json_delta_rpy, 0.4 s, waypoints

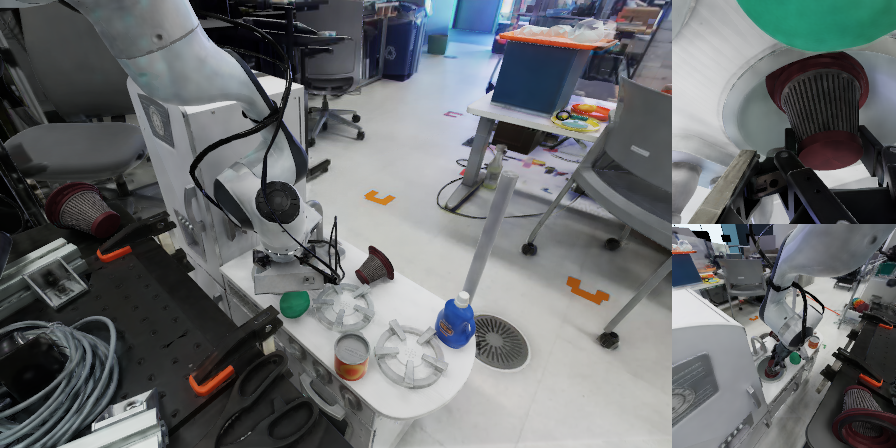R 593 171 18, 31 41 -86, -80 60 0, 49. Camera 232 -334 595, 59 56 -59, 70 -71 3

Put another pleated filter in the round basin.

{"arm": {"position": {"x": -1.1, "y": 1.6, "z": 0.3}, "rotation": {"roll": 0.3, "pitch": 0.1, "yaw": 0.4}, "grip": 0.11}}
